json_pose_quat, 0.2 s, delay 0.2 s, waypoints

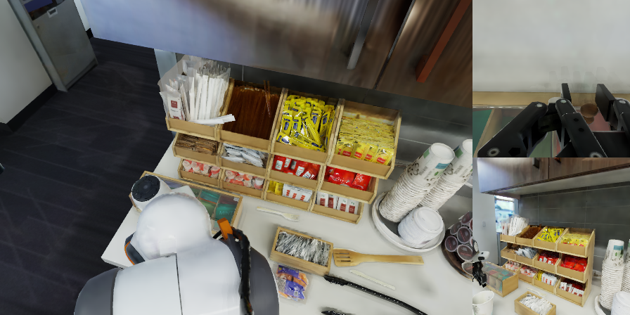R 501 346 34, 23 0 -97, -5 100 -1, 33. Camera 128 22 947, 60 22 -77, 35 -94 1
{"arm": {"position": [0.501, 0.346, 0.034], "rotation": [0.114, -0.026, 0.993, -0.004], "gripper": 0.033}}

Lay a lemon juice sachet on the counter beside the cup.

{"arm": {"position": [0.489, 0.341, 0.079], "rotation": [0.121, -0.025, 0.992, 0.002], "gripper": 0.050}}
